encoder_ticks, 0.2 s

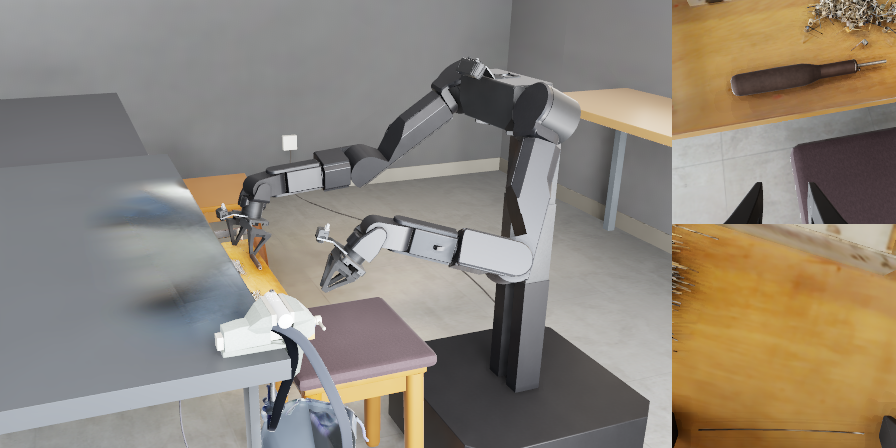R joints -54 7 10 -32 -11 16 68, 651 -222 13, 28 7 -96, 26 -97 0, 99. L joints 27 -19 -25 86 25 12 -62, 558 194 61, 66 -11 -74, -18 -98 -1, 22. Camera 1087 1681 787, -33 -88 -34, -94 35 0
1436,2126,2158,1685,1927,2231,2824,99,2360,1827,1768,3027,2329,2182,1343,22

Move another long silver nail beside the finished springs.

1437,2126,2159,1694,1930,2227,2822,99,2349,1820,1773,3043,2334,2184,1337,23
